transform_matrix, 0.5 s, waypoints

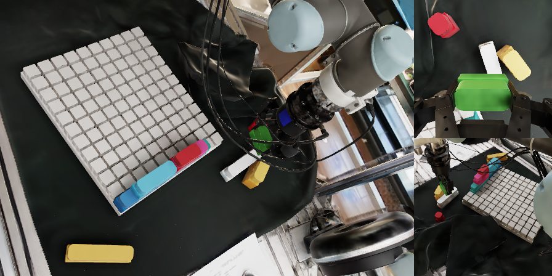R 653 162 116, 0 0 -100, 100 -9 0, 63. Camera 775 -386 768, -21 52 -83, 40 82 41
matrix: 0.092 0.996 0.004 0.653 0.996 -0.092 -0.002 0.162 -0.002 0.004 -1.000 0.116; gripper: 0.063

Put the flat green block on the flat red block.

matrix: 0.833 0.553 0.005 0.638 0.553 -0.833 -0.006 -0.003 0.001 0.008 -1.000 0.168; gripper: 0.023
